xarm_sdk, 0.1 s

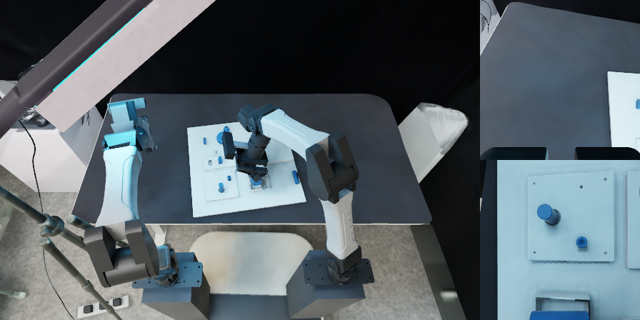R 307 -20 74, -18 32 -93, 98 13 -14, 55. L 329 317 197, 70 15 -70, 21 -98 0, 0. Camera -194 41 917, 55 -1 -84, -2 -100 0
right.set_servo_cartesian([307.4, -20.0, 73.8, -171.2, -19.7, 94.3])
right.set_gripper_position(631)
left.set_servo_cartesian([329.1, 316.9, 196.8, 179.7, -45.4, 12.3])
left.set_gripper_position(0)

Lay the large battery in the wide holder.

right.set_servo_cartesian([305.4, -20.2, 71.7, -170.8, -20.0, 94.2])
right.set_gripper_position(163)
left.set_servo_cartesian([328.9, 316.8, 196.6, 179.7, -45.3, 12.3])
